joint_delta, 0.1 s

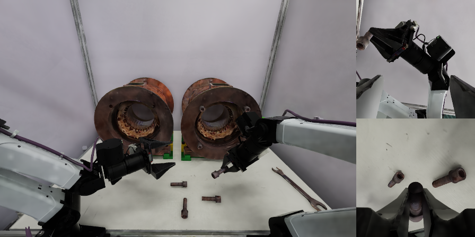R joints 20 59 45 -47 -2 73, 218 -185 120, 45 21 -87, -69 -54 -48, 13. L joints -53 58 8 49 -3 -106, 181 27 197, 65 -76 -2, 21 15 97, 73. Camera -238 -42 500, 93 8 -37, 9 -100 0

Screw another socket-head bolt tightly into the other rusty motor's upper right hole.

R633446461698512615487 L500500500500500500501
